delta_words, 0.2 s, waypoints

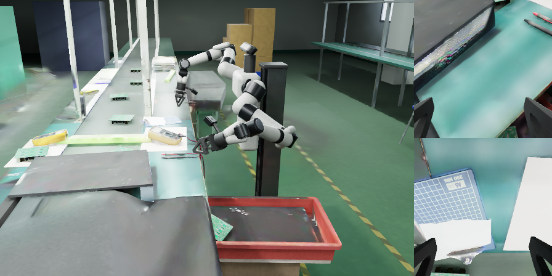R -182 585 2252, -18 98 -2, 11 0 -99, 89. L -23 556 1397, -76 51 40, 54 16 82, 89. Camera 725, 0 34 94, 100 0 0

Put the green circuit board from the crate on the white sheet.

R right 0 tipaway 0 close 1 L right 42 down 35 near 21 tipaway 15 ccw 9 tipright 1
